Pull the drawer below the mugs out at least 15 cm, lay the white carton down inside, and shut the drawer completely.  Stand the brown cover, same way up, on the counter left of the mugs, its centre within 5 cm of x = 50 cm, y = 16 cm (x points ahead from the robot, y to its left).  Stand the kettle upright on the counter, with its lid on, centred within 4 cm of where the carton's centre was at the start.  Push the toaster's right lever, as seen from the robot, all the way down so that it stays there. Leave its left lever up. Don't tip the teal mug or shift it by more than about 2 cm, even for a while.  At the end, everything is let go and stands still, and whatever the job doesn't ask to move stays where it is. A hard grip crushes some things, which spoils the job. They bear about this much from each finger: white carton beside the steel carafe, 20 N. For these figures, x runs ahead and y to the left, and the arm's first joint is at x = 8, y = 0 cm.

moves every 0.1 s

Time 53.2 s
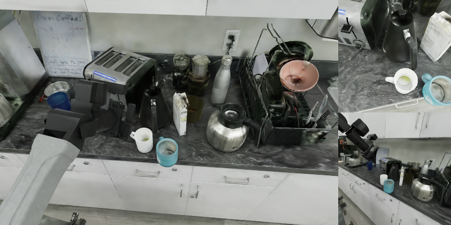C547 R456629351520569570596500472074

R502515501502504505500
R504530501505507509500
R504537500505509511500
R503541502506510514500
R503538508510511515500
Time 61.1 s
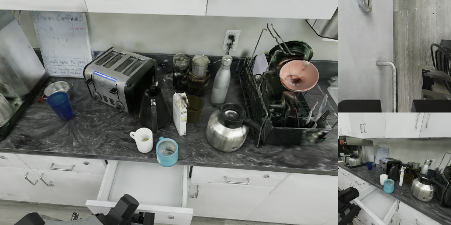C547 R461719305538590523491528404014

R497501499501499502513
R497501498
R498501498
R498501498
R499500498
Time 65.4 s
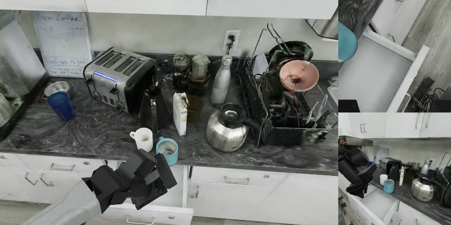C547 R480666313542586530544510411030

R528481541517475490505
R528482544519476489506
R528481545520476489500
R527481547521476489506
R527480547521476489500
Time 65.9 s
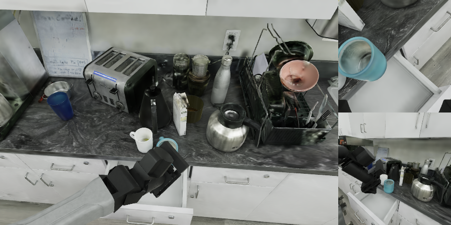C547 R489663326536574556566522428039

R527480547522476488506
R526479547522477488500
R525478547522477487505
R525477547522477487500
R525478547522477487505
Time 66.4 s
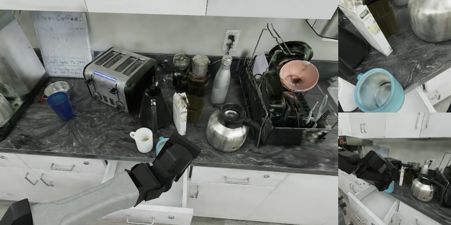C547 R498660342524556579584529454046

R524478546522477486500
R522480546522477486500
R521480546522477486500
R520482547522477485500
R519483546521477485500
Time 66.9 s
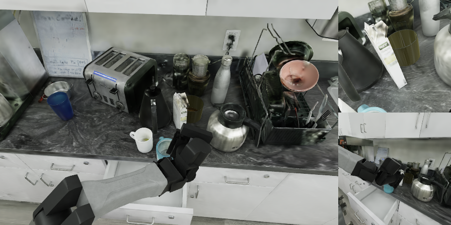C547 R508658358506534594595527484049

R515485543520479485500
R511487539518481485500
R507488532515484486500
R502489523511488489500
R500490520510490491500
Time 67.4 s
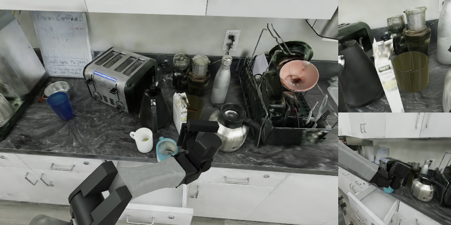C547 R513656370491519598598517505049

R500493518508491492500
R502496517507492493500
R501499516506492495500
R500499513506493495500
R500499513505494496500
